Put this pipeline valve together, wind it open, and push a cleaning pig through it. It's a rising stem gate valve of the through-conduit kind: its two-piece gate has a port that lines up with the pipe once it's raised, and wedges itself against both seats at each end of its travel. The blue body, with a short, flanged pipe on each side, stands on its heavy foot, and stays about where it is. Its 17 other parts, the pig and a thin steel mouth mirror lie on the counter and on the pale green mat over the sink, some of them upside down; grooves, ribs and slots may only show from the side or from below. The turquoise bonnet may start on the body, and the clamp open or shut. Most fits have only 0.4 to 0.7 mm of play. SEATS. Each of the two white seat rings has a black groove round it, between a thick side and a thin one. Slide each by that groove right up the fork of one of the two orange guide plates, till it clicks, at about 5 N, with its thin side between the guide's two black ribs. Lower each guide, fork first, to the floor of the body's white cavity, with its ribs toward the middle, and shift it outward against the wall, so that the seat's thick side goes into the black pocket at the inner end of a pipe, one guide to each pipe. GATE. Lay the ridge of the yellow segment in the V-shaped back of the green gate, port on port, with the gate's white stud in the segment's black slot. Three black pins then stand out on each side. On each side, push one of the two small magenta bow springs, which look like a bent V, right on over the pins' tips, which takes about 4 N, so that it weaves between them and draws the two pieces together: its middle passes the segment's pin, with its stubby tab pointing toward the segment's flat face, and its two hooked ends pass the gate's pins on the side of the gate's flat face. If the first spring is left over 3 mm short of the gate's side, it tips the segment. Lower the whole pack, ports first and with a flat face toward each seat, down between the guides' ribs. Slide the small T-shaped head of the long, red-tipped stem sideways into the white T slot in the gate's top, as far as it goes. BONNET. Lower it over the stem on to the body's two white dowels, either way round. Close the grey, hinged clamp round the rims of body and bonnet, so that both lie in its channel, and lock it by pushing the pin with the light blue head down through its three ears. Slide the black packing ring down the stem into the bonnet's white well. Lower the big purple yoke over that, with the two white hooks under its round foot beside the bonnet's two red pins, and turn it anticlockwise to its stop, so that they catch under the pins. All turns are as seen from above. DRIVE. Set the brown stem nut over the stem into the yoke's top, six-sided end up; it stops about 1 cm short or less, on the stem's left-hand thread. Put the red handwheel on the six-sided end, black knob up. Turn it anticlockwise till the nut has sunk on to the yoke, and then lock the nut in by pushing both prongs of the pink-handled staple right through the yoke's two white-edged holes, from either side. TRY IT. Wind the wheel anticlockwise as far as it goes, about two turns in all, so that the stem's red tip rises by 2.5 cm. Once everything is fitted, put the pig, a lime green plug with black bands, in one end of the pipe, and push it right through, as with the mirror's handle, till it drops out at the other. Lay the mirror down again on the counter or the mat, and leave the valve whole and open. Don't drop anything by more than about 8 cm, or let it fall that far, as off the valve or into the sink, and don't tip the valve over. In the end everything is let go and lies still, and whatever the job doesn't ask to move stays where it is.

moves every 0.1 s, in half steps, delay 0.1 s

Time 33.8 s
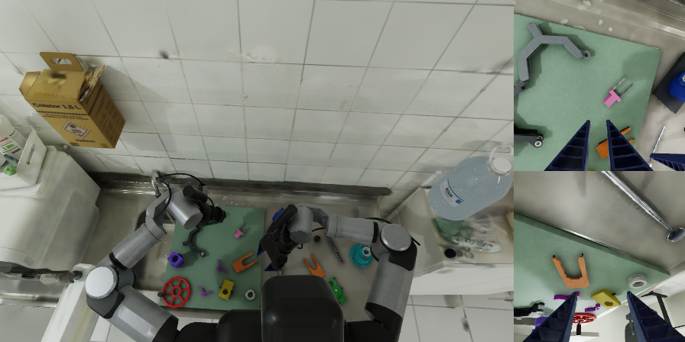C561 R498774302460589477546498411057e591705302 L460758339525594521595472512020e400695278

R477510504
R474512503499500503500
R475510505
R479512503501498502500
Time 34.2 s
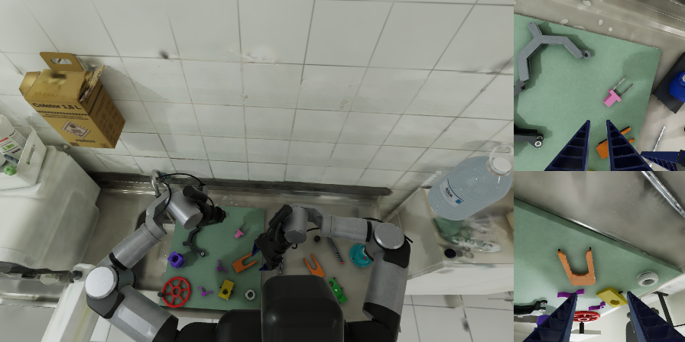C561 R493776303459588477546498411057e588707303 L460758339525594521595472512020e400695278

R480510502
R482510505
R482508505501500502500
R486508503e491514501
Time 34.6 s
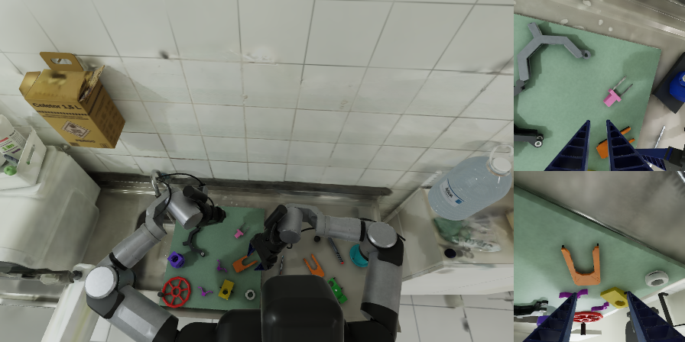C561 R489777304458588477546499411057e584709304 L460758339525594521595472512020e400695278

R492506502
R491504501
R490504503499500503500
R490506503
